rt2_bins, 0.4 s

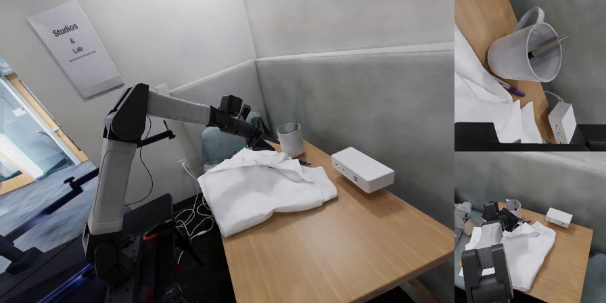R 537 151 132, 74 -16 -65, 55 -42 73, 31. Camera 307 -357 477, 12 87 -47, 87 -32 -37

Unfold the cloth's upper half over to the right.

0 115 136 130 160 125 89 116
